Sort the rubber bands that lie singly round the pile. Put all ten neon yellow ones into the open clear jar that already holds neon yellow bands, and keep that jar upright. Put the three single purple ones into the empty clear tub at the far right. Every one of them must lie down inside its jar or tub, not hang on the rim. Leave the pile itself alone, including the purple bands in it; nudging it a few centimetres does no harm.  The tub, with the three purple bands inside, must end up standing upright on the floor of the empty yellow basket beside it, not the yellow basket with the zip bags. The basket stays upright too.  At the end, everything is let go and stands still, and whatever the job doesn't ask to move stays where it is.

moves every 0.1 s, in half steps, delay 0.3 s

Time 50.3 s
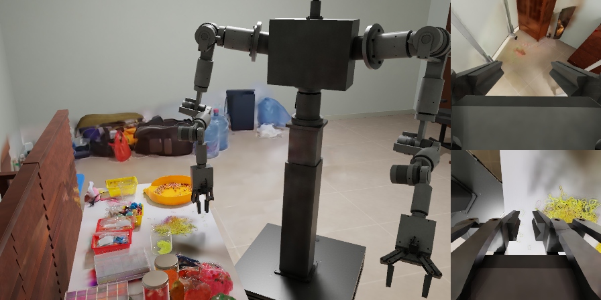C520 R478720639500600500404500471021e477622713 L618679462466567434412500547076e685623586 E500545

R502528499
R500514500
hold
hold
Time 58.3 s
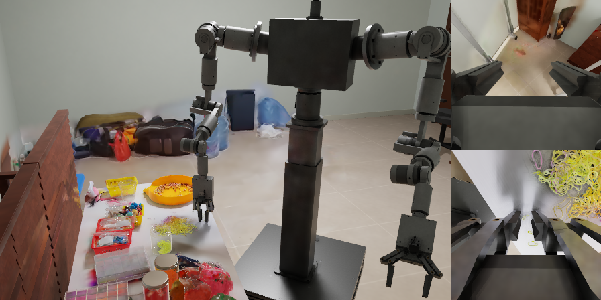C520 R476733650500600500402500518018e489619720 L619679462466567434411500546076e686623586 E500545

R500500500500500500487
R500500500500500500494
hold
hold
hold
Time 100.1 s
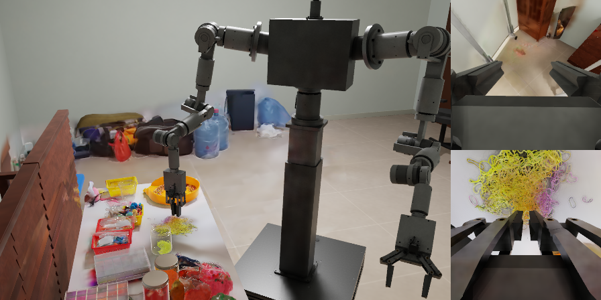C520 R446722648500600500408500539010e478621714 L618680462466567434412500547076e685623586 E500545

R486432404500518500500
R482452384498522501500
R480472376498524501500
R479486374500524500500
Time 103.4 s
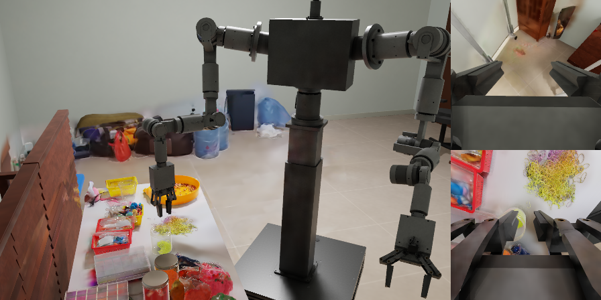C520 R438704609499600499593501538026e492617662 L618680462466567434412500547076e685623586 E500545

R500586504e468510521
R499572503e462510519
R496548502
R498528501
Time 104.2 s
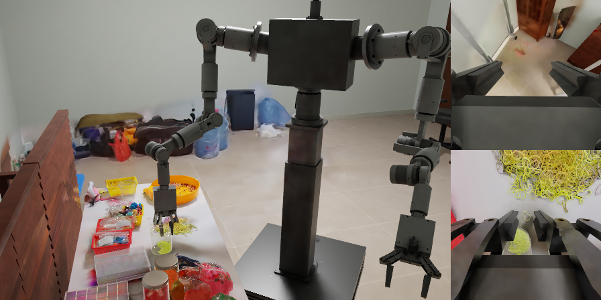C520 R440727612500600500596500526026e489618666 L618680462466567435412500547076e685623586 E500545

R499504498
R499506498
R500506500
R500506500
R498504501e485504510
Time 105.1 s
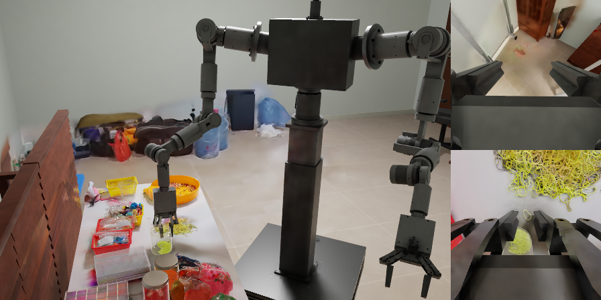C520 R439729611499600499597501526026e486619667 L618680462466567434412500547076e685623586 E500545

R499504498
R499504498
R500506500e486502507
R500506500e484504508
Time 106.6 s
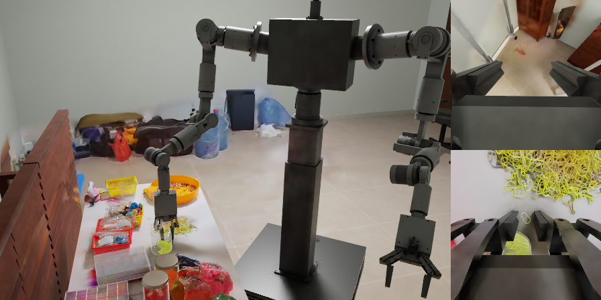C520 R440733611500600499597500526026e483619668 L618680462466567435412500547076e685623586 E500545

hold
hold
hold
R497498499
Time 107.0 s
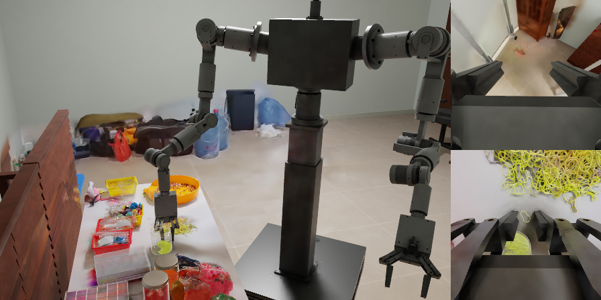C520 R440733611500600499597500526026e483619668 L618680462465567435412500547076e685623586 E500545

R497496499
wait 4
R500500500500500500481
R500500500500500500481
R500500500500500500490
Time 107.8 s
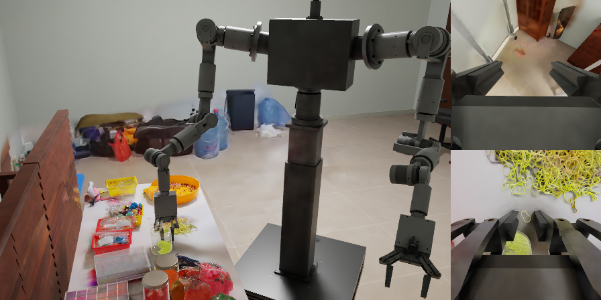C520 R440733610500600499597500526022e483619668 L618680462465567435412500547076e685623586 E500545

R500500500500500500495
R500500500500500500495
R502500499500500500494
hold
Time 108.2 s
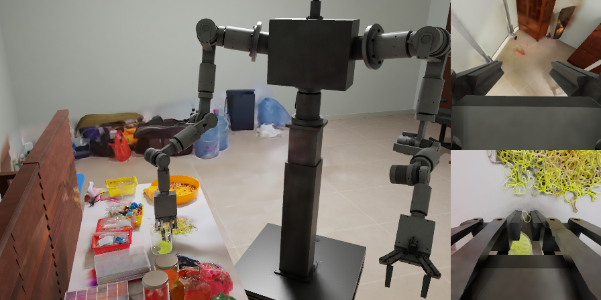C520 R440733610500600499597500526014e483619668 L618680462465567435412500547076e685623586 E500545

hold
R500498500
R500494500
R500482500
R500472500
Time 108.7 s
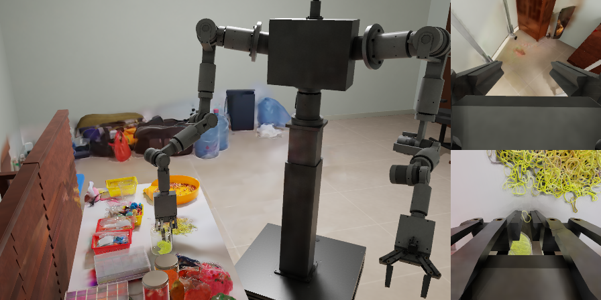C520 R440733611500600499597500526014e483619668 L618680462465567435412500547076e685623586 E500545

R502484499
hold
hold
hold
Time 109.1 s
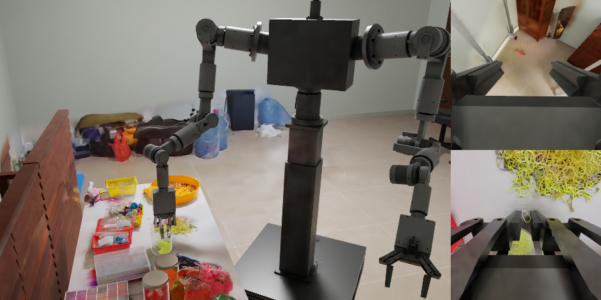C520 R439729611499600499597501526014e484619668 L618680462465567435412500547076e685623586 E500545

R500484500
R500470500
R500436500
R500404500
R499392494500490500490
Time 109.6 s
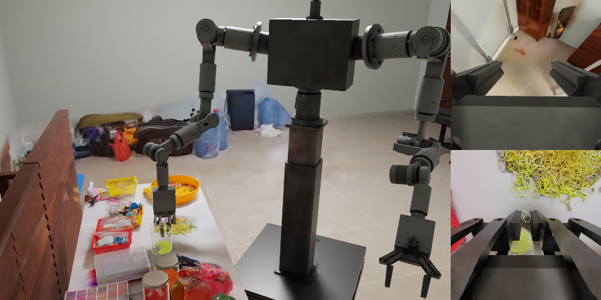C520 R439726611499600500597501526014e485619668 L618680462465567435412500547076e685623586 E500545

R500390487500482500490e480500497
R497410472500458500490e458500492
R491432464500434500490
R491460460500426500490
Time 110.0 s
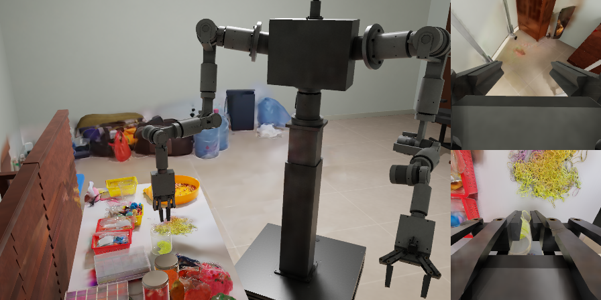C520 R440701609500600500592500539014e484619668 L618680462465567435412500547076e685623586 E500545

R489482456500420500490
R489516456500422500490
R488540454500424500490
R493572468500454500490
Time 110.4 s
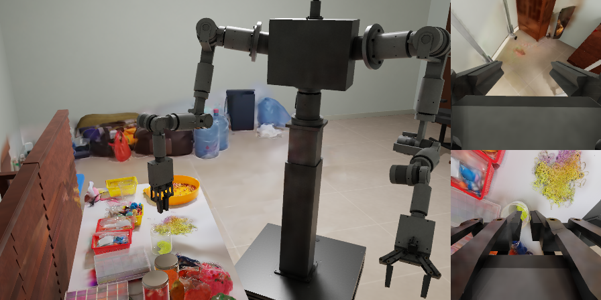C520 R439694601500600500561500580014e475618665 L618680462465567435412500547076e685623586 E500545

R495594480498486501490
R498586492
R498568496
R499544498
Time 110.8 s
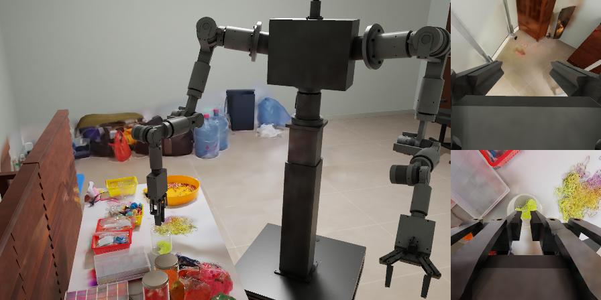C520 R437709594500600500528500596014e468617662 L618680462466567435412500547076e685623586 E500545

R500526500
R499512498
hold
hold
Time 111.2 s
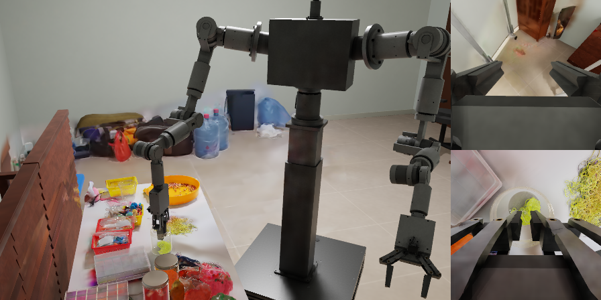C520 R438719593501600499527500596014e468616661 L618680462466567435412500547076e685623586 E500545

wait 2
R500496500500500500514
R500492500500500500509
R498472501500500500507
R500452500
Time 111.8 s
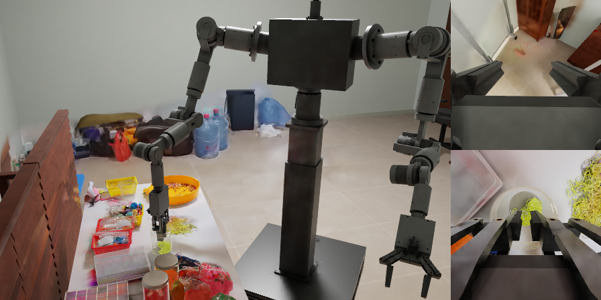C520 R438719593501600499527500596018e468616661 L618680462466567435412500547076e685623586 E500545

R499428507
R497410513
R481436552500484500500
R466464593500468500500
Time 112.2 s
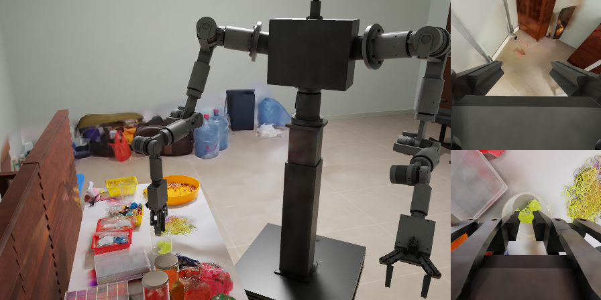C520 R436709594500600499528501596022e467617664 L618680462466567434412500547076e685623586 E500545

R454494619503462501500
R452516624503458501500
R451532627500458500500
R452540624500460500500
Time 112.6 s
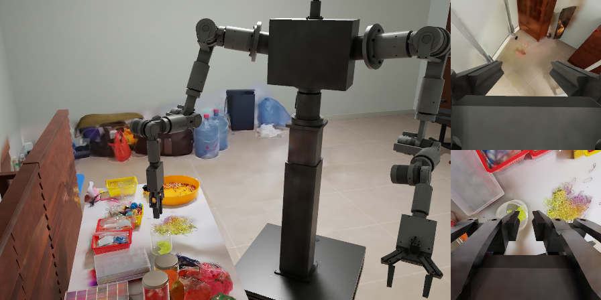C520 R430700612500600499501501600022e463619680 L619680462466567434411500546076e686623587 E500545

R453552622503462501500
R455560616500464500500
R460570605500472500500
R465578596502480499500
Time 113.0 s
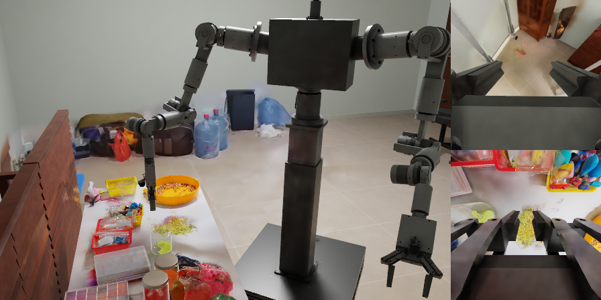C520 R420709638500600499469501595022e457618703 L619680462466567434411500546076e686623586 E500545

R480576559500490500500
R488572526e512506492
R497550508
R502530499
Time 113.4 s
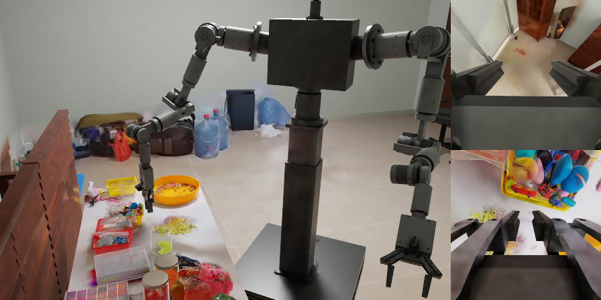C520 R412726655499600500457500590022e455617713 L618680462466567434412500547076e685623586 E500545

R500514500
hold
hold
hold
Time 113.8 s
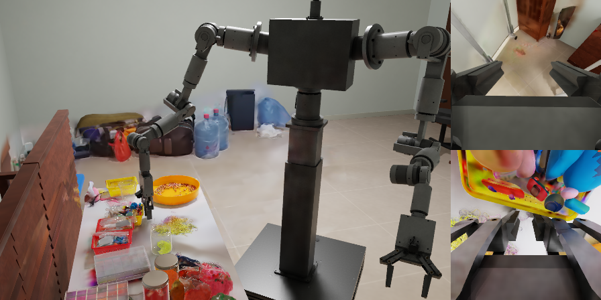C520 R412731655500600499457501590022e456617712 L618680462466567434412500547076e685623586 E500545

R503502496500500500508
R504504496500500500508
R504504496500500500506
R503504496
hold
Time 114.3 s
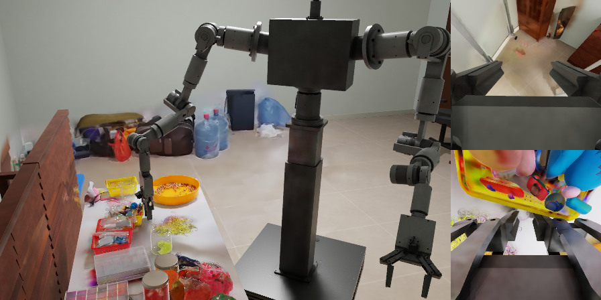C520 R413732655500600499457501590028e456617712 L618680462466567434412500547076e685623586 E500545

R500502500
R500504500
R500504500
R500504500
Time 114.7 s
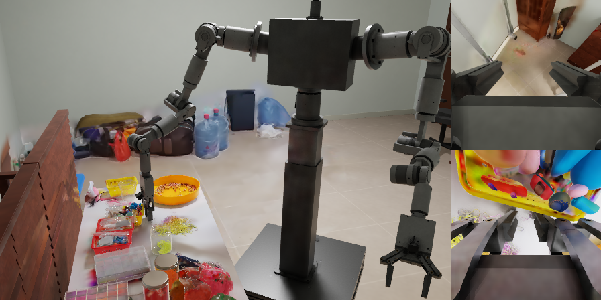C520 R413732655500600499457501590028e456617712 L618680462466567434412500547076e685623586 E500545

R500504500
R500504500
hold
R500504500
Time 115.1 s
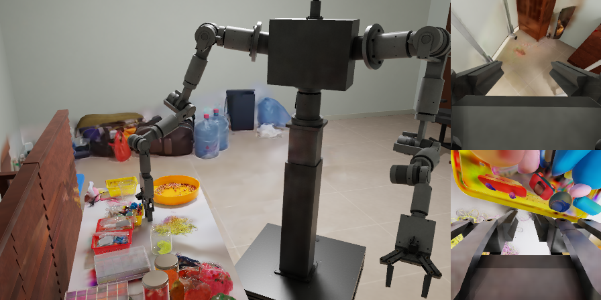C520 R413733655500600499458501591028e456617711 L618680462466567434412500547076e685623586 E500545

R500504500
R500500500
hold
R500498500
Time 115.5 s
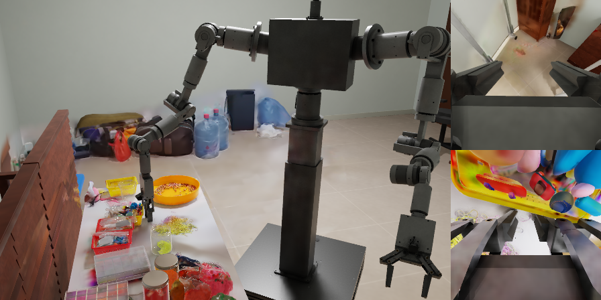C520 R413733655500600499458501591030e456617711 L618680462466567434412500547076e685623586 E500545

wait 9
R500502500
hold
hold
hold
hold
hold
R500498500
hold
hold
hold
hold
R499500498502500499477
R499500498502500499477
R501500497500500500487
R504502504500500500492
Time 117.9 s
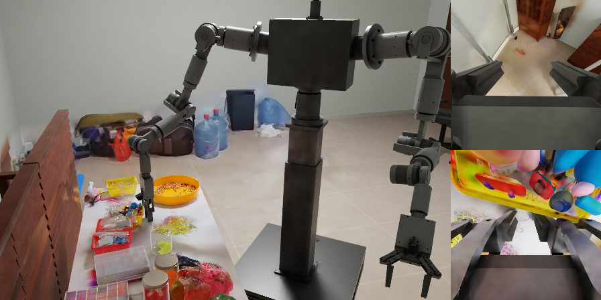C520 R413733655500600500457500590020e456617711 L618680462466567434412500547076e685623586 E500545

R501496502500500500492
R501498502500500500492
R500496500
R499494498
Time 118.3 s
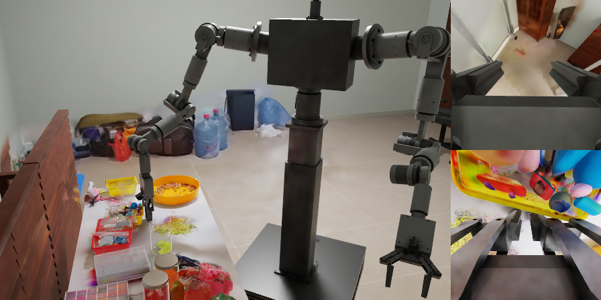C520 R413733655500600500457500591015e456617711 L618680462466567434412500547076e685623586 E500545

R500484500
R500472500
R501482502
hold
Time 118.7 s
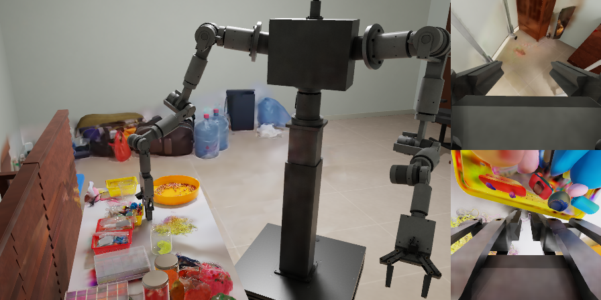C520 R413731655500600500457500590015e456617712 L618680462466567434412500547076e685623586 E500545

hold
hold
hold
R500484500
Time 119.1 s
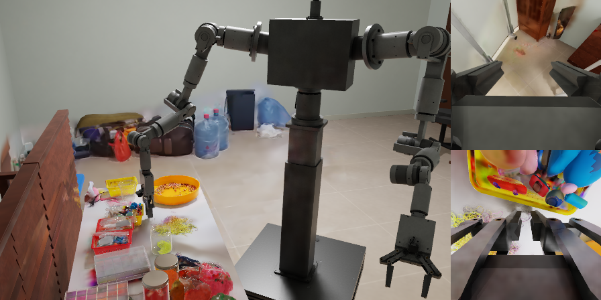C520 R414728655500600500457500590015e456617714 L618680462466567434412500547076e685623586 E500545

R500468500
R497432504
R493400508
R470406542500484500490
R450420574500468500490
R436446595503462501490
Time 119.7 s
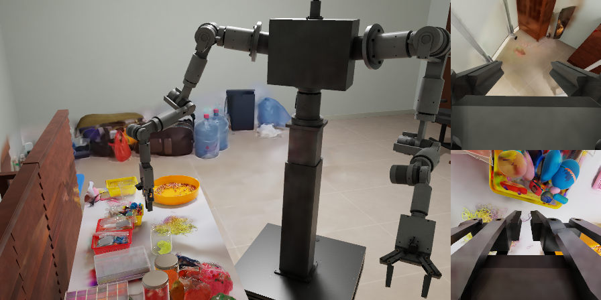C520 R413715655500600500458501591015e453614719 L618680462466567434412500547076e685623586 E500545

R429470605501456502490
R425488609500454500490
R426500611500454500490
R427508604501460502490
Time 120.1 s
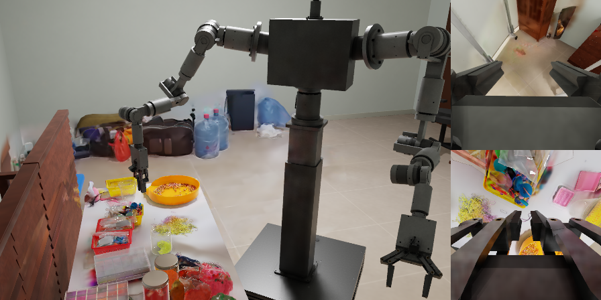C520 R399702676500600499428501569015e444603735 L619680462466567434411500546076e686623586 E500545

R431514599501464502490
R445516579500472500490
R457516562500484500490
R472514538500492500490
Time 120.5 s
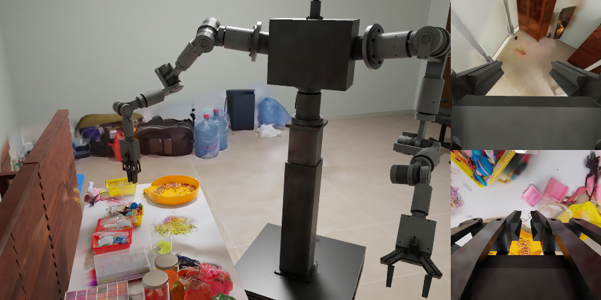C520 R384704698500600500410500543015e438593744 L619680462466567434411500547076e686623586 E500545

R486510521
R493506508
hold
hold
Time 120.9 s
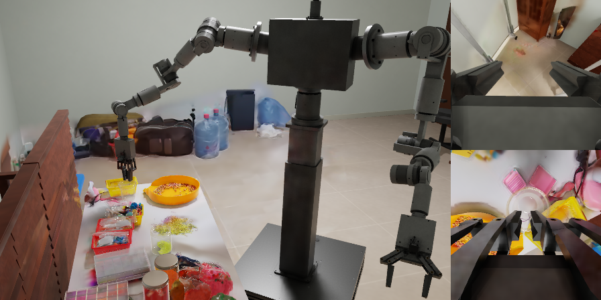C520 R379707706500600500408500538015e436590746 L618680462466567434412500547076e685623586 E500545

hold
R499520498
R499540498
R503564496
R503580496
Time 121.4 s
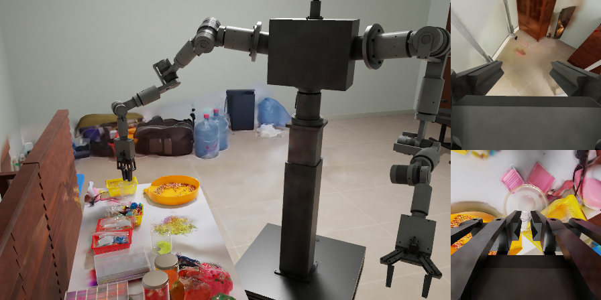C520 R378709705500600500408500538015e436592743 L618680462466567434412500547076e685623586 E500545

R502560495
R502536495
R500516496
R499504498
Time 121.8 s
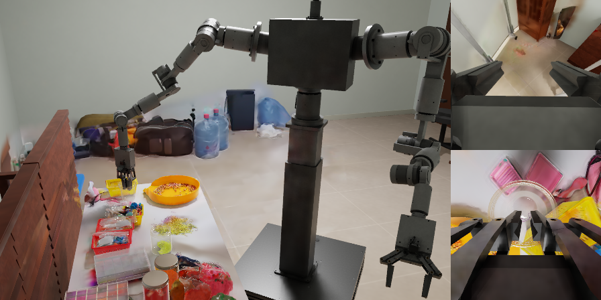C520 R378723705500600500408500539015e436597738 L618680462466567434412500547076e685623586 E500545

hold
hold
hold
R500496500500500500514
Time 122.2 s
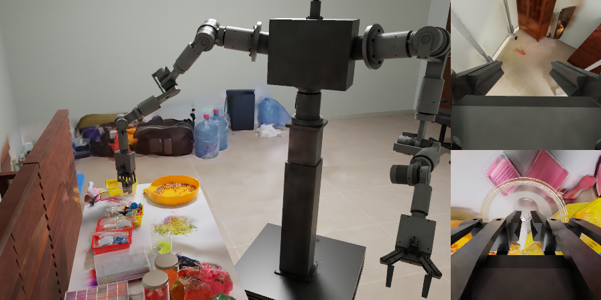C520 R378724705500600500408500539015e436598736 L618680462466567434412500547076e685623586 E500545

R500492500500500500507
R500470500500500500505
R502450499
R504416500
R505384497
R531400469502484499500
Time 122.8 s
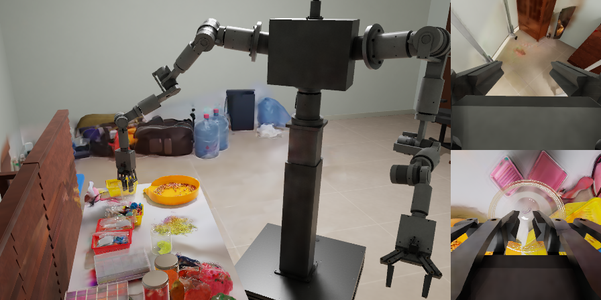C520 R379716704500600500408500539022e436594741 L618680462466567434412500547076e685623586 E500545

R556424438502470499500
R572470417500460500500
R584512404500454500500
R582536400500454500500
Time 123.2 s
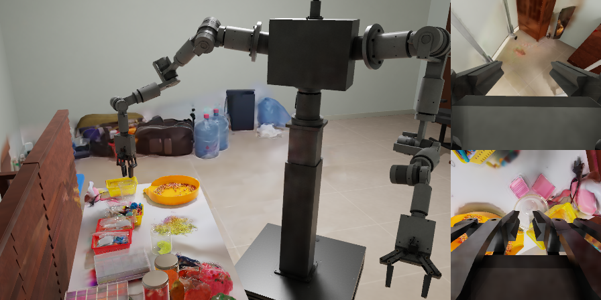C520 R385697697500600500404500529022e435589747 L618680462465567434412500547076e685623586 E500545

R580550401500456500500
R577562405500460500500
R574570407498462501500
R567576415498468501500
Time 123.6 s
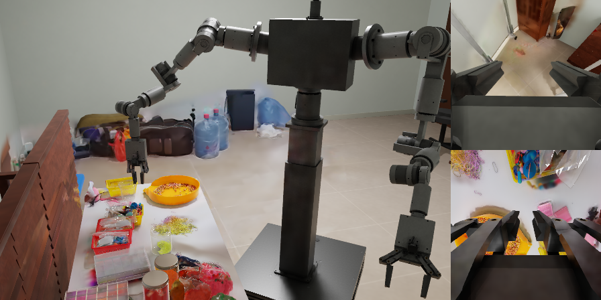C520 R403703677500600501400500494022e437595741 L618680462465567435412500547076e685623586 E500545

R563582421499472498500
R544576444499484498500
R525570465
R513550487
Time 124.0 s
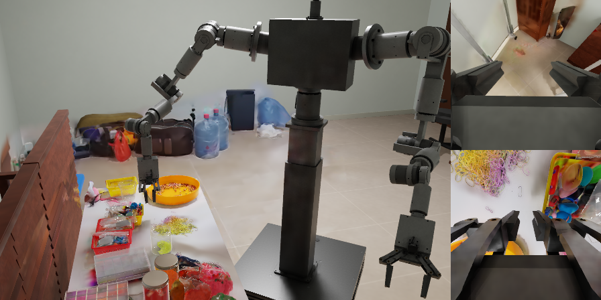C520 R419722657500600499405500468022e441607726 L618680462465567435412500547076e685623586 E500545

R503530496
R500516500
hold
hold
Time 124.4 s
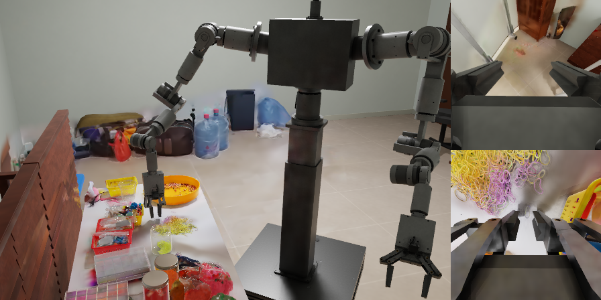C520 R421731655500600500406500467022e445611720 L618680462466567434412500547076e685623586 E500545

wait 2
R499504498
R500508496
R501508497
R499504498
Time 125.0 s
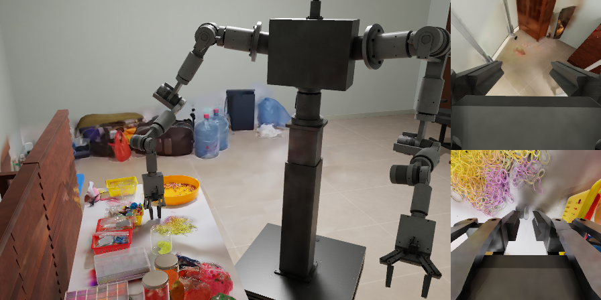C520 R421732654500600500406500467022e445612719 L618680462466567434412500547076e685623586 E500545

hold
hold
hold
hold
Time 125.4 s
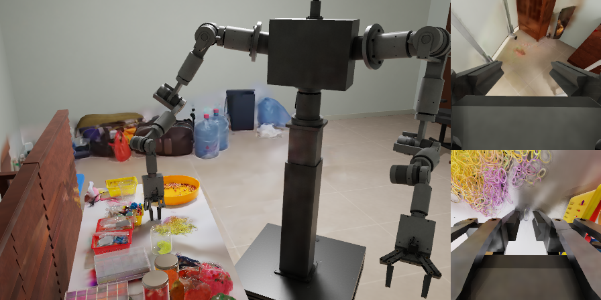C520 R421733654500600500406500467022e445612718 L618680462466567434412500547076e685623586 E500545

hold
R500500500500500500484
R500500500500500500484
R499500498500500500493
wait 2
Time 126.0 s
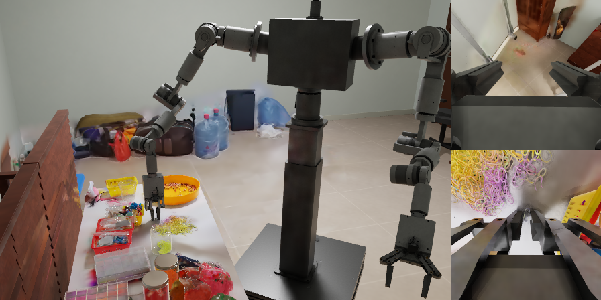C520 R421733654500600500406500467008e445612718 L618680462466567434412500547076e685623586 E500545

hold
R500498500
R500494500
R500474500
R500456500
R496422504
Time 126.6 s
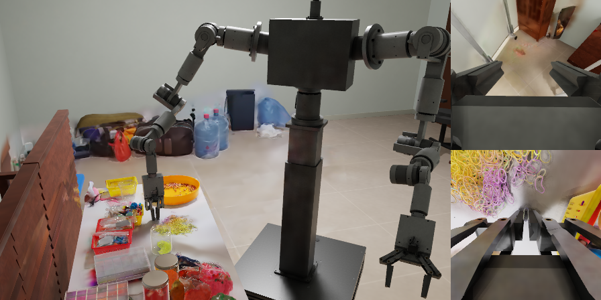C520 R421732654500600500406500467008e444611719 L618680462466567434412500547076e685623586 E500545

R495394507
R484384522501508502500
R474382533501516502500
R457396553500532500500
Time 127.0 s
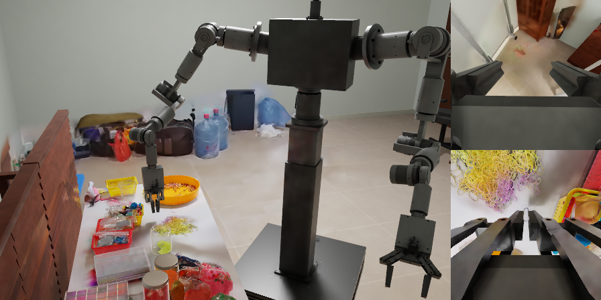C520 R421716654500600500406500467008e441607724 L618680462466567434412500547076e685623586 E500545

R445410568500546500500
R434434587502556499500
R426454593502564499500
R422478599502568499500
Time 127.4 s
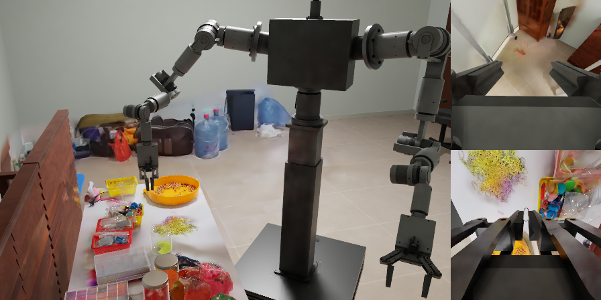C520 R412693664500600499400500491008e436599735 L618680462466567434412500547076e685623586 E500545

R421496602500570500500
R424520598500568500500
R427538595500562500500
R436564581500548500500
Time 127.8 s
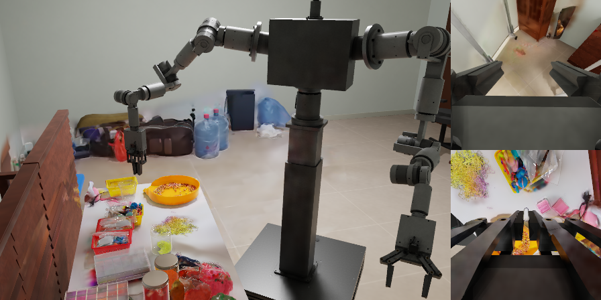C520 R392688687500600500412500548008e438592745 L618680462466567434412500547076e685623586 E500545

R444584571502536499500
R467598541500518500500
R487608513
R496592502
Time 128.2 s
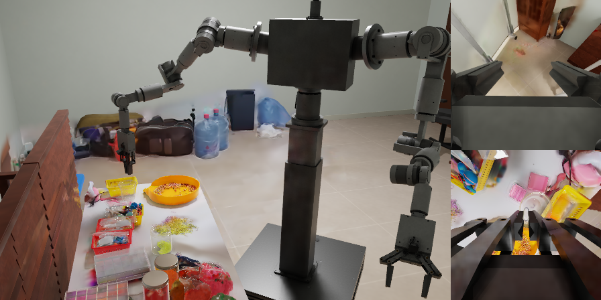C520 R380700704500600500432500573008e440594745 L618680462466567434412500547076e685623586 E500545

R498572496
R500548496
R501528497
R499512498
